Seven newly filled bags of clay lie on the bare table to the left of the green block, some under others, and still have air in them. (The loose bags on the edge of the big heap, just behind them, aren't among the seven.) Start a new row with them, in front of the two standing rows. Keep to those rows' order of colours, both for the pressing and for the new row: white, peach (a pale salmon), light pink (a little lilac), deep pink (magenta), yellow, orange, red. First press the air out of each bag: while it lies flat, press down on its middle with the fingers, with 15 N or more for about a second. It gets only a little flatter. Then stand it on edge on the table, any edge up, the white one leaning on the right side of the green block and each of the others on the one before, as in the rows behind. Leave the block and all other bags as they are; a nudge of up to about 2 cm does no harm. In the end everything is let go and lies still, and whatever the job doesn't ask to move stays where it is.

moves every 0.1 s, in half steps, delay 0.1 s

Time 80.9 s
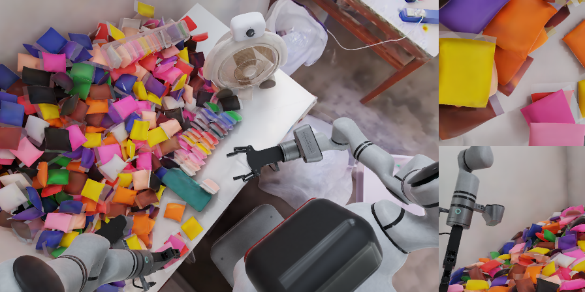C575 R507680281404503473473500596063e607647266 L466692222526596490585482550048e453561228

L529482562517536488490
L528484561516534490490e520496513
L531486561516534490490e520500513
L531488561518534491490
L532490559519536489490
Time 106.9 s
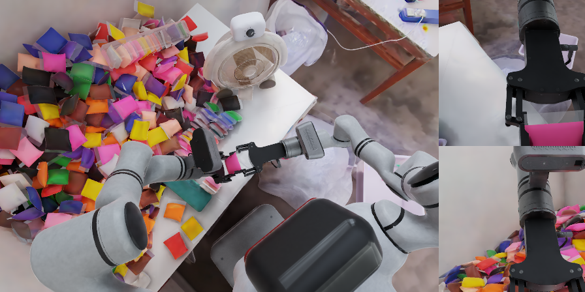C575 R508680284404504473473500596049e607646268 L506686283559579516528500404049e466577242

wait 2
L500498500501500498516
L500498500501500498516
L498496499500500500513
L493496497
L482490488
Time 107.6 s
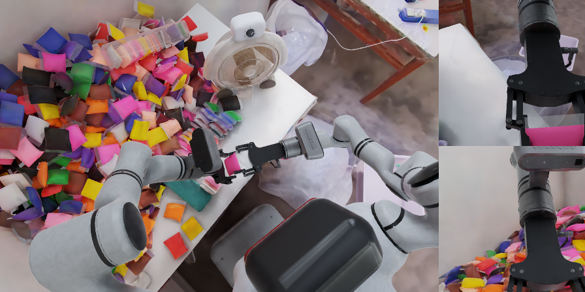C575 R508680284404503473473500596049e607646268 L506685283559579517528500404063e465576242

L471486479
L465490464490488502500
L467496455479476504500
L470500451475470506500
L474502453475470506500
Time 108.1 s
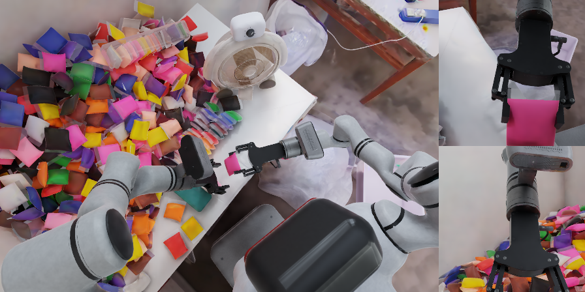C575 R508680284404503473473500596049e607646268 L499684273556582514541488409063e464570239

L475506452475470506500
L475508452477470507500
L477510448478470508460
L479510450478468508460
L479512450478468508460e517486501
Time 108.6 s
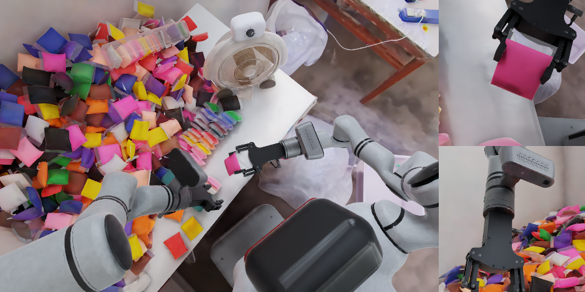C575 R508680284404503473473500596049e607646268 L494686260548587510565473429033e466565238

L479514450478468508467e519490502
L482516449478468508478
L483516448478468508492
L481516447480466509500
L481516447481466511500
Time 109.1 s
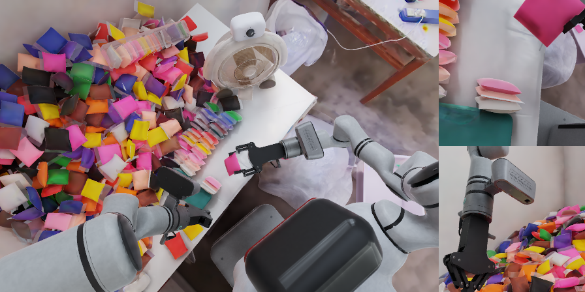C575 R508680284404503473473500596049e607646268 L490690247540592506584466458000e469563238

L482514455481466511500
L483512463481466511500
L487512469482466509500
L489512473484466510500
L489510478484466510500
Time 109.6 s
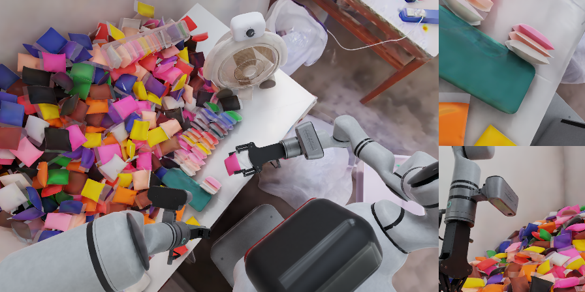C575 R508680284404503473473500596049e607646268 L487693238530595502595470492000e473563239

L492506481484466510500
L493506484486466512500e547502512
L491506485484466513500e550504512
L494504488486466512500
L495504491487470513500
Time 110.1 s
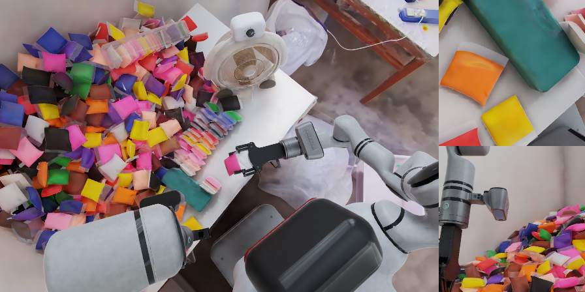C575 R508680284404503473473500596049e607646268 L485694235522597498595479525000e481563241

L496504492487466513500
L496502492489468514500
L496502492490468512500
L496502492490468512500
L495504493493472512500
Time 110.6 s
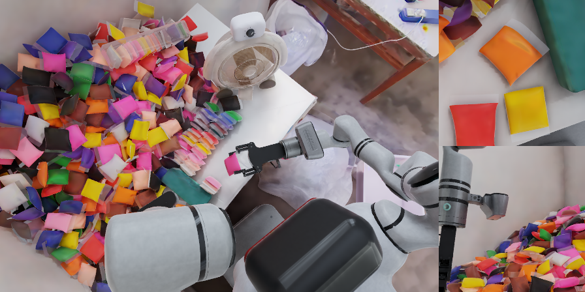C575 R508680284404503473473500596049e607646268 L485695233512599493580495559000e492564242

L495502493494478511500
L497502495495486506500e531508499
L498500496e518506499
hold
hold
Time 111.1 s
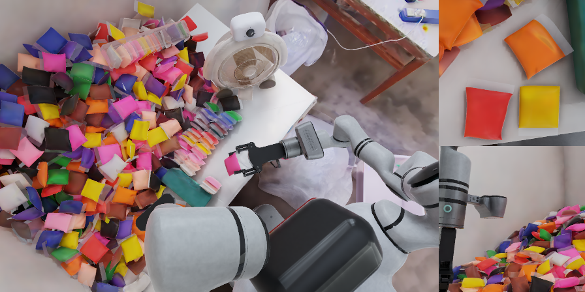C575 R508680284404503473473500596049e607646269 L484695233508599491574500567000e498566243

hold
R494510498506494489490 L491508505
R489520494512490482490 L486516512
R490516497514490483490 L487518510
R488520496514490483490 L489518507
R484522495515488481490 L488520508
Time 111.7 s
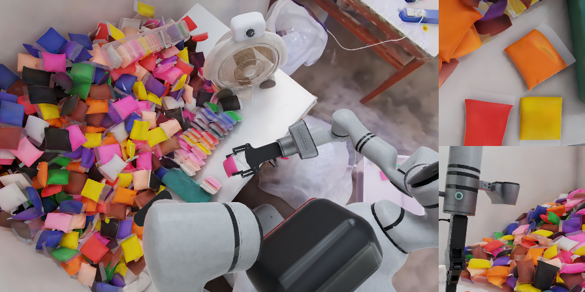C575 R506684283407518468467496594049e609644272 L482698235508599491574500567000e497568244

R485522493515488481490 L489520507500502500500
R487522494515488481490 L492522504
R487524494515488481490 L491524505
R485520496514488483490 L491524505
R485522496514486483490 L492522504
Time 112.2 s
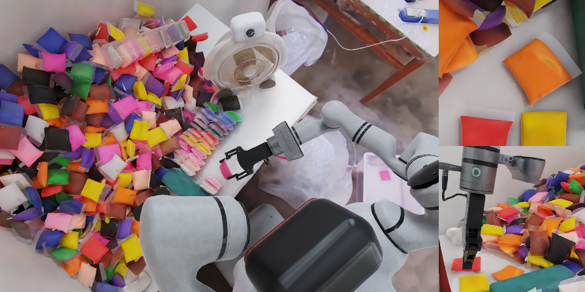C575 R502690281415537462456493590049e608642279 L480703237508599491575500566000e495573246

R485522496514486483490 L494520501
R485520496514486483490 L494518501
R491512498510492490490 L496510499
R491510498509492492490 L497508500
R492516494508490486490 L497508500
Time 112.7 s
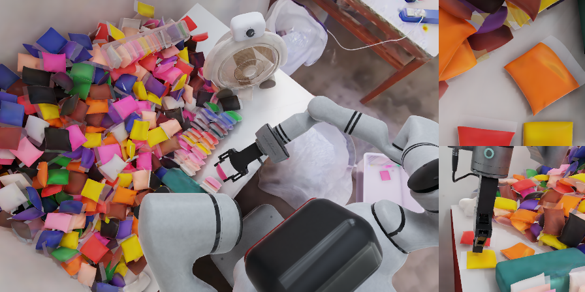C575 R500696279425551458447491584049e604639288 L479707238508599491575500566000e493577247

R488514496510488488490 L497510500
R490512497509488489490 L498510499
R493512497510488488490 L498508499
R493510497511488486490 L498508499
R493508497510488488490 L500508500
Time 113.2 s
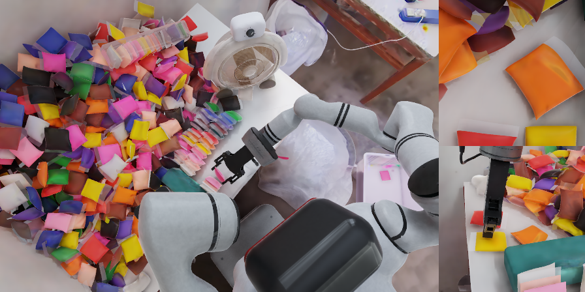C575 R498699278436563456438492578049e598636295 L478709238508599491575500567000e493578247

R493508497509488489490 L500506500
R495508496508488486490 L500506500
R495506496508488486490 L498506499
R494504498508486486490 L498506499
R497506497507488488490 L500504500
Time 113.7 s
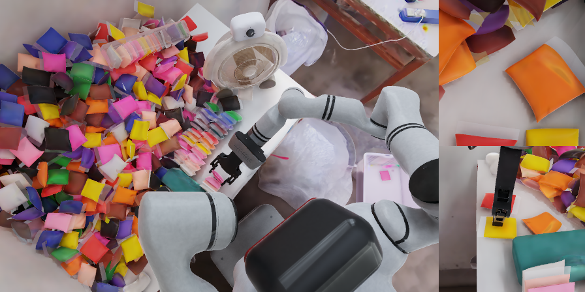C575 R497701277449573455430495571049e589632301 L478710238508599491575500567000e492579247

R495504496510484485490 L500504500
R496506492511482480490 L500506500e484498500
R491500492508484486490 L500506500e484498500
R492500491505490494490 L500504500
R493502492501496496490 L500506500
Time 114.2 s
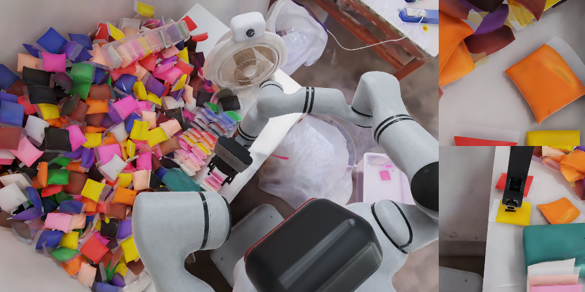C575 R496702277463582455422499563049e578628306 L478711238508599491575500566000e490580247

R495500491 L500508500
R495500491 L500508500
R496502492 L500506500
R496504492 L500504500
R497504495500498500516 L500504500
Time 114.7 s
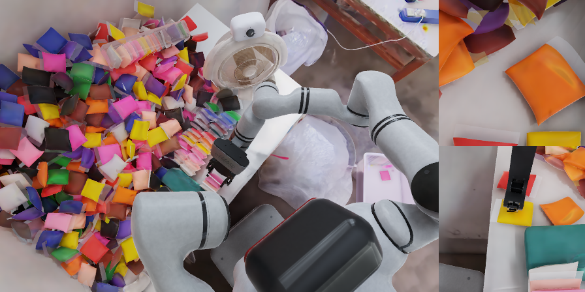C575 R495703275465582455422500562049e576628306 L478711238508599491575500567000e490580247

R497502495500498500516 L500504500
R498502496500500500513 L500504500
R498500496 L500504500
R498500496 L500504500
R498498496 L500504500
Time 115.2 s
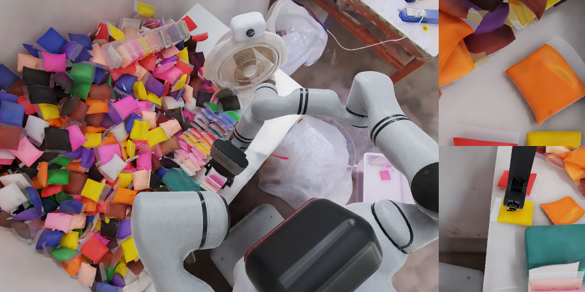C575 R495704275465582455422500562063e576628306 L478711238508599491575500567000e490580247

L500504500
L500504500
L500504500
L500504500
L500504500
L500504500
L500504500
L500504500
L500504500
R503492505 L500492500500502500540
R508484509 L500480500500502500540
R508486512 L500482500500502500540
R510484513497508507500 L501488496500500500540
R513480513492514517500 L498490486497500503527
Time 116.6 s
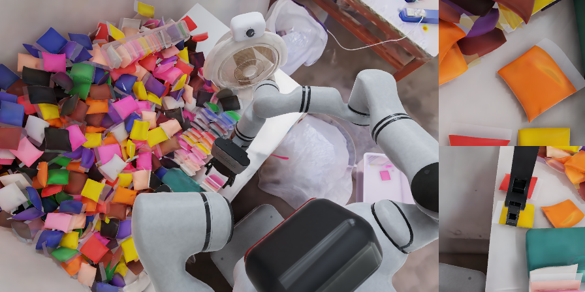C575 R496700275462581454422499563063e580628305 L479708238509599491575500566045e491577247

R519480518490520522500 L506494489499500502515
R519480518487524523500 L508498493502500501505
R520482516485524522500 L502500494
R519480515485522522500
R519480515484522523500 L500504500
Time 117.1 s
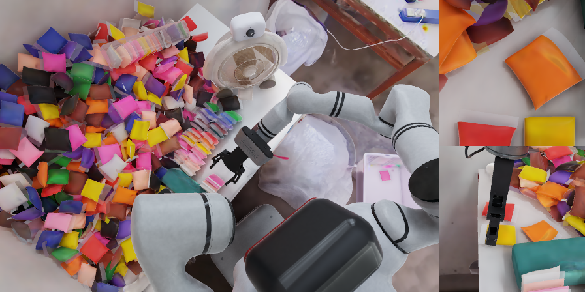C575 R499694279439565455435491575063e598633298 L480707236507599491575500566060e491576247

R519480515484522523500 L500508500
R520482511481522523500 L500510500
R518480509481520523500 L500512497
R512490504487514513500 L501508498
R509490505490512512500 L501506498
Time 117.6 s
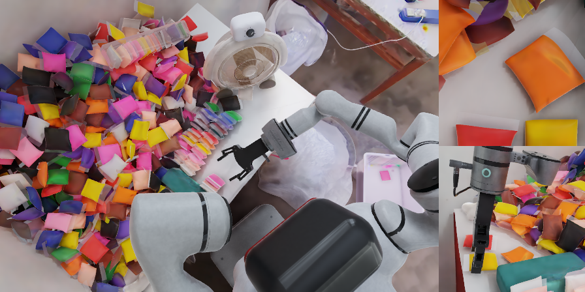C575 R503690282422547459450491586063e609638285 L480709236507599491575500566060e490578247

R511484506489512517500 L500506500
R513488506486512514500 L500506500
R511488506487512516500 L500506500
R509486505487512516500 L500506500
R509488505489510514500 L498504499
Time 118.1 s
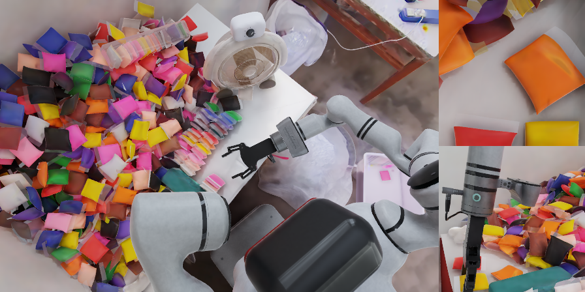C575 R505686283413533463458491590063e611641278 L480710236507599491575500566060e490579247

R509490505491508511500 L500504500
R509492505491508511500
R507492503492506509500 L500502500
R505492504492506509500 L500502497
R506492505492506509500
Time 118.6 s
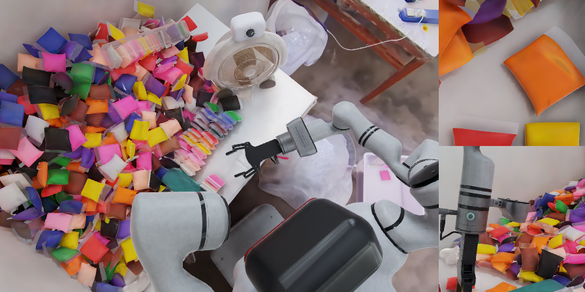C575 R507684284408521466465494593063e610643273 L480711236507599491575500566060e490579247

R507492503492506509500 L500502500
R506492505494506508500 L500502500
R505494504494506508500
R506494505494506508500
R507492503494504508500
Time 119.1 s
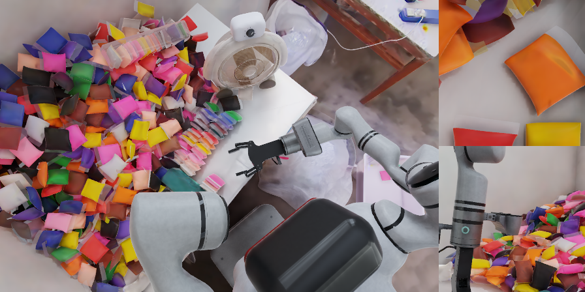C575 R509682285405512470469497595063e609644271 L480711236507599491575500566060e490579247

R506492505494504508500 Le487500500
R506492505492506509500 Le487500500
R505492504494506511500
R503494503497504507500
hold
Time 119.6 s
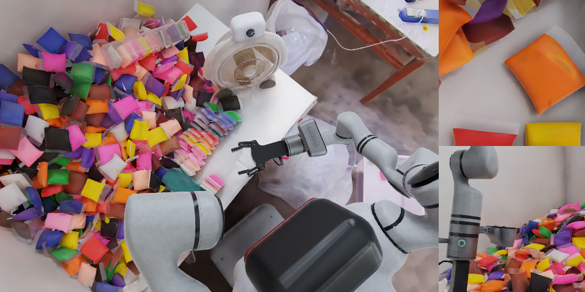C575 R510680285404504473473500596063e608646270 L480711236507599491575500566060e489579247

hold
hold
hold
L500500500500500500467
L500500500500500500468
L501500498500500500477
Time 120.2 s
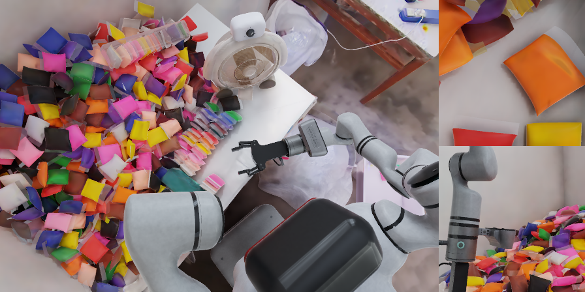C575 R510680286404504473473500596063e607646270 L480711236507599491575500566048e489579247

L501500498500500500481
L500500500500500500481
L500500500500500500481
L501486498
L501472498
L500478503
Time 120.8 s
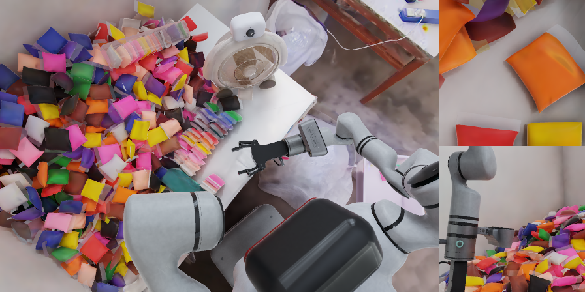C575 R510680286404504473473500596063e607646270 L480709235508599491575501566048e489578247

L498492506
hold
hold
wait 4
L500480503
L500464503
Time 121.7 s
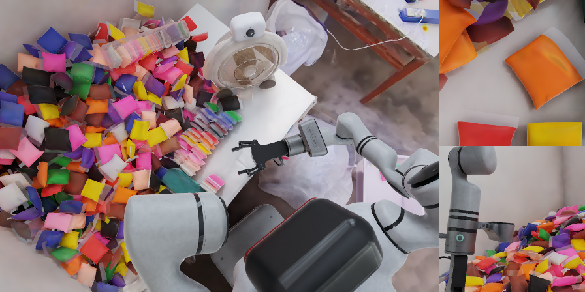C575 R510680286404504473473500596063e607646270 L480707236507599491575500566048e490574246

L502456510502512494490
L507458516505522491490
L508462525507528488490
L511464527510532485490
L511470534513534484490
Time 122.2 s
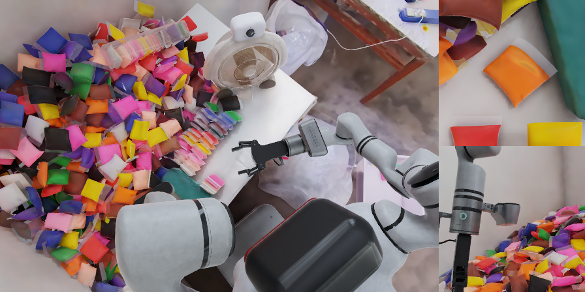C575 R510680286404504473473500596063e607646270 L481696241514599493586491550048e490567244

L512474536513534484490
L513478538511534486490
L513480538513534487490e487496497
L514484537514534486490
L515488538514532486490
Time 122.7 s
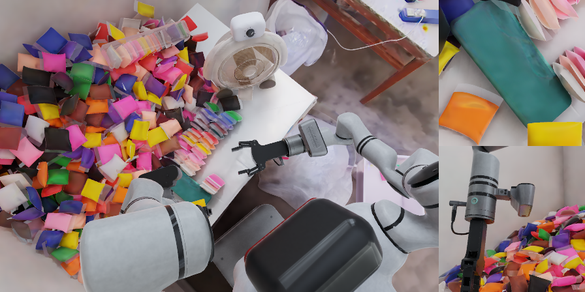C575 R510680286404504473473500596063e607646270 L485691250525597499595475518048e484564242

L515490538516532487490
L518490538516534487490
L517490539517532488490
L519492541517532488490
L520494539517532488490
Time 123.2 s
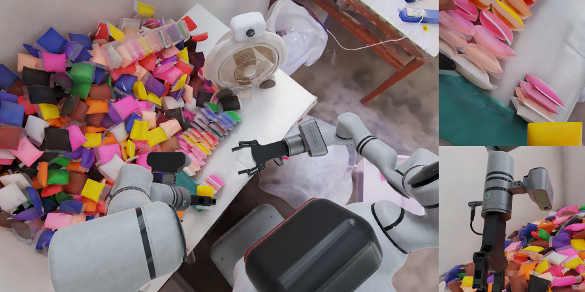C575 R510680286404504473473500596063e607646270 L489688261536593504593465485048e478565242

L520494539520532488490
L520494536520532488490
L518496538519530489490e485522503
L523498539520530491490e488524506
L526500534522530489490
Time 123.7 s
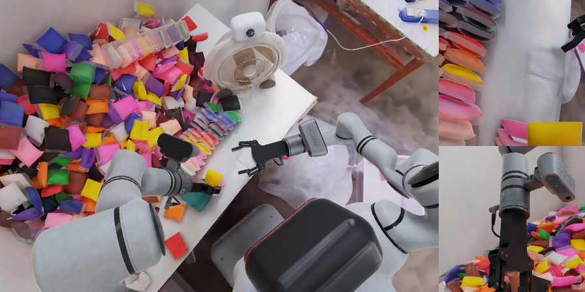C575 R510680286404504473473500596063e607646270 L494687272545589509580464452047e473569242

L526498534522530489490
L525500533522530492490
L527500530523530490490
L528500525523528490490
L523502519525526492490
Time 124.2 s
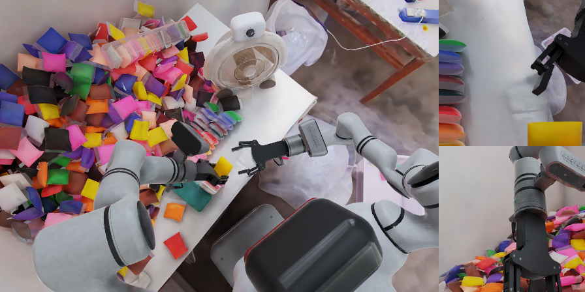C575 R510680286404504473473500596063e607646270 L499686280554583513562470427047e469575243

L523502516525528492490
L516502513525526492490
L515500510526526493490
L513502503526524493490
L512500507529524493490
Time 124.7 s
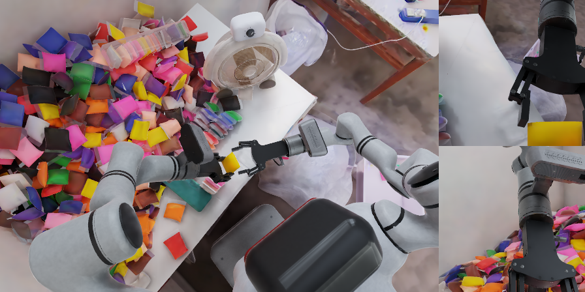C575 R510680286404504473473500596063e607646270 L505686283564575517537489408047e463581242

L506500505522518495490
L507500503517514495490e494516498
L507500503508506496490
L507502501
L507500501
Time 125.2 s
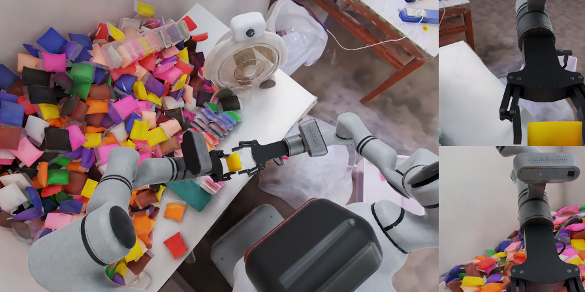C575 R510680286404504473473500596063e607646270 L506686284568571519527500404047e460584241

L506500502
L507500501
L509500502
L506500502
hold
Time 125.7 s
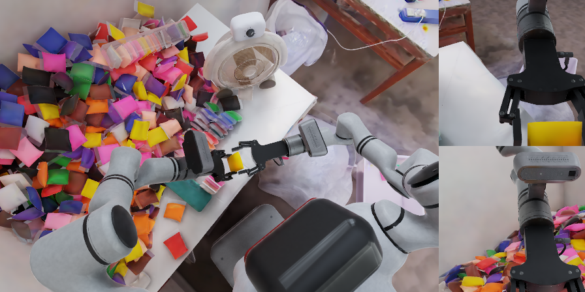C575 R510680286404504473473500596063e607646270 L507686285568571519527500404047e461584241

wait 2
R503502500
hold
R503502500
R503502500
R500502500498500499465
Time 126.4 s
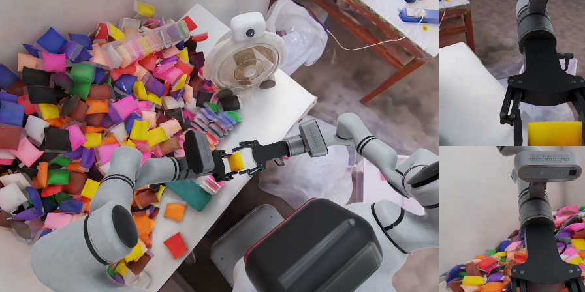C575 R511681285404504473473500596063e607646270 L508686285568570519527500404047e461584241

R498500499498500499465
R498500499500500500475
R498500499500500500481
R498500499500500500481
R498500499500500500481
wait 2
L500498500500500500517
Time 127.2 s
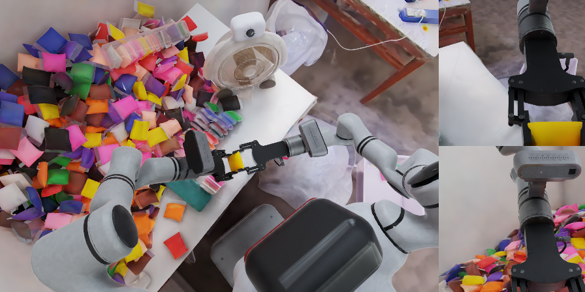C575 R511681285404504473473500596048e607646270 L507686285568571519527500404047e461584241

L500498500500500500517
L497496497500502500514
L494496498
L477490494
L464486487
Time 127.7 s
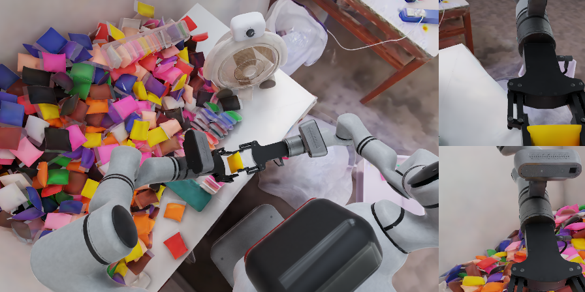C575 R510681285404504473473500596048e607646269 L507685284569570519526500404063e460583240

L446490475501502508500
L435494466502504514500
L444496473502504514500
L446500477503504513500
L441504468503506513500
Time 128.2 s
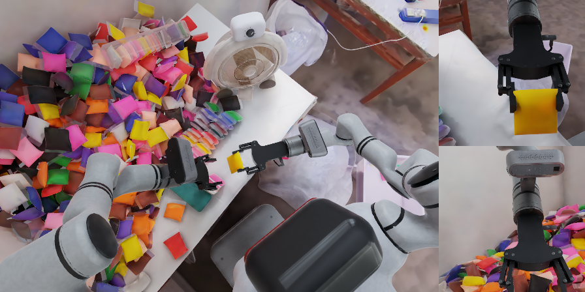C575 R510681285404504473473500596048e607646269 L494683278564575518523503403063e456577237

L436506464502506514500
L438508463502504514500
L436512461502506514500
L436512464500504513500e492492491
L438512463502506514460
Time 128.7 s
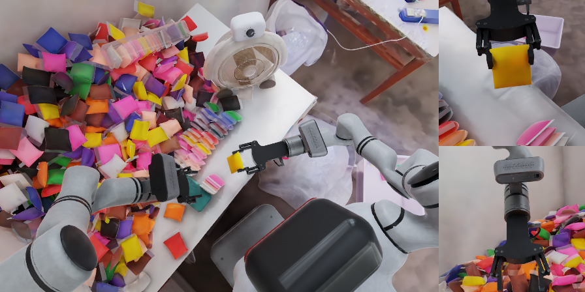C575 R510681285404504473473500596048e607646269 L479685268555582515518507402063e453574234

L439512461500508516460
L453510472500504513460
L458512476500506513466
L457512471500508516478
L454512471501510518493
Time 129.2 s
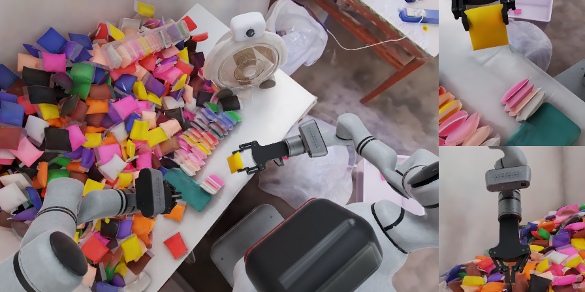C575 R510681285404504473473500596048e607646269 L467688260546588513511509401000e452571233

L462510477501510518500
L467508484499510520500
L471508485499510520500
L478506490499512520500
L480504489499512520500
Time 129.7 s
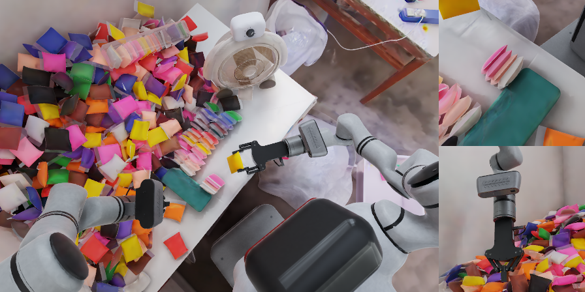C575 R510681285404504473473500596048e607646269 L460690256534594509502509400000e454568233

L482504493501512518500
L485504493498512519500
L487504494498512519500e539490519
L491502495498512519500
L490502497496510517500
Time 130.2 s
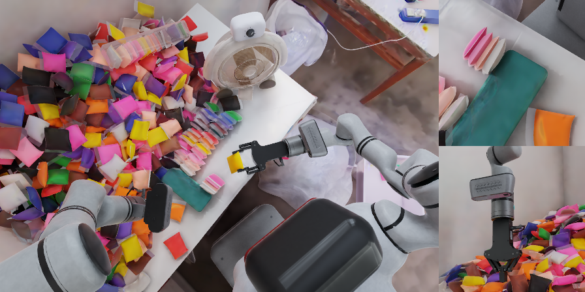C575 R510681285404504473473500596048e607646269 L457692254518598505490507401000e463564236

L491502498496512517500
L490502497496512517500
L492502494496512517500
L490500497496512517500
L493500497496510515500
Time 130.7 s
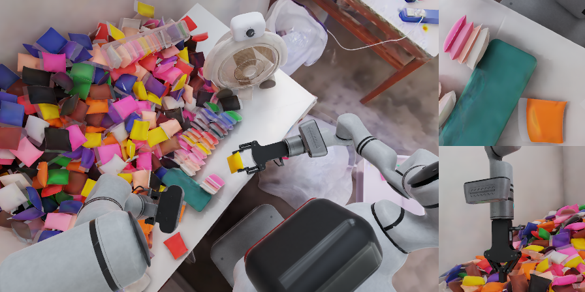C575 R510681285404504473473500596048e607646269 L456692253504600501480502402000e472563239

L493500499498506509500
L495500496
L496500499
hold
L496500502
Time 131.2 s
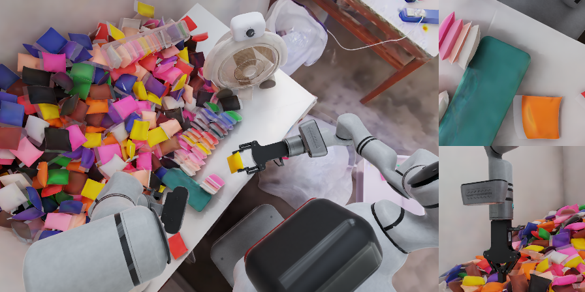C575 R510681285404504473473500596048e608646270 L455692253500600500478500402000e476563241

L496500502
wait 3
R496508499505496494490 L507508498
R490514497510492485490 L514518496
R488516496512490482490 L522524492
R493512497510492488490 L516518493
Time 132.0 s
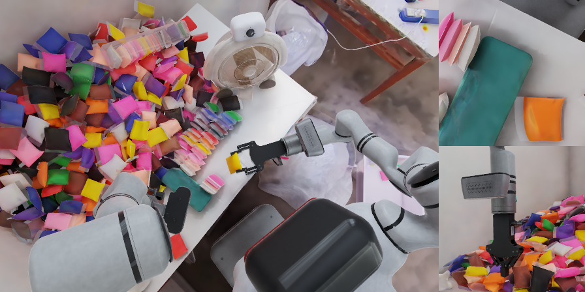C575 R509683285406513470469498595048e609645271 L457695253500600501477500403000e476564241

R491514498510492488490 L515518494
R488518496511490486490 L515524497
R487518494513490484490 L518528494
R488514496510492488490 L513522493500502500500
R488516496513490487490 L511522496
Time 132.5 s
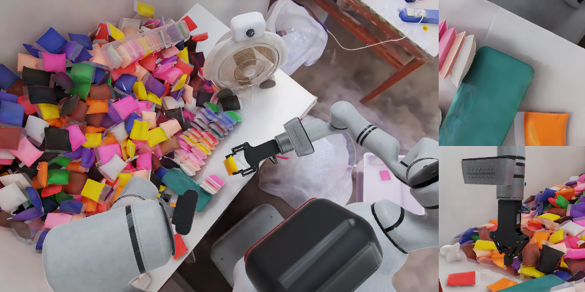C575 R506686284410525465463495593048e610643275 L460699252500600500477500403000e476568243

R487524494514488483490 L512524494
R485522496514488483490 L511524496
R485522496515486481490 L508522496
R484522495515486481490 L507520498498502499500
R485520496514486483490 L507518498
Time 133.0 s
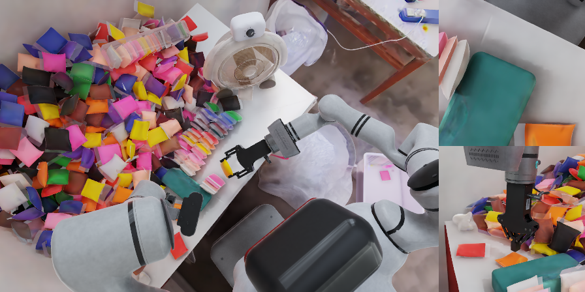C575 R503692282419543460452493588047e608640283 L462705252499600501476500403000e475572244

R488518496513486484490 L507514498
R488516496513486484490 L505512497
R488516496513488487490 L503510500
R490514497510490490490 L503508500
R493512497509488489490 L503508500
